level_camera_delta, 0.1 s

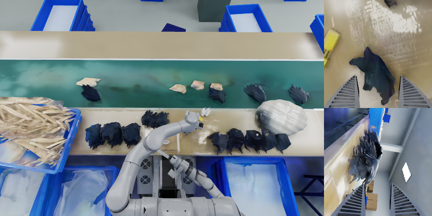R -27 1240 287, -83 -5 55, -5 -98 -17, 55. L 207 1336 469, 5 99 12, -23 13 -96, 91. Camera 1360, 1 90 44, 100 -1 0

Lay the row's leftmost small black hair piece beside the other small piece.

R500500500500500500501 L500494500500500500501
